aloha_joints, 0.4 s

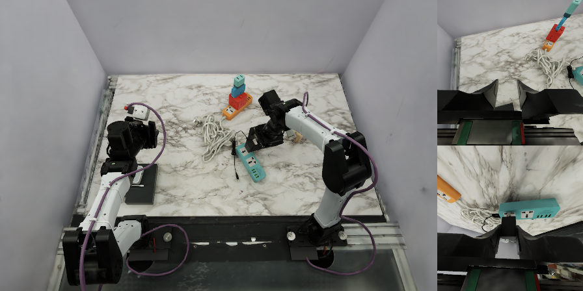R joints 24 104 79 -55 -8 95, 321 -96 101, 10 20 -97, -93 -32 -16, 37. L joints 1 58 33 4 15 5, 339 276 183, 91 -22 -34, -24 -97 0, 45. Camera -168 41 960, 49 -1 -87, -1 -100 0
[0.018, 1.008, 0.581, 0.076, 0.256, 0.081, 0.50, 0.417, 1.811, 1.384, -0.961, -0.132, 1.650, 0.41]

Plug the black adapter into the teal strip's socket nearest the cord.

[0.018, 1.008, 0.581, 0.076, 0.256, 0.081, 0.50, 0.417, 1.837, 1.369, -0.922, -0.136, 1.644, 0.00]
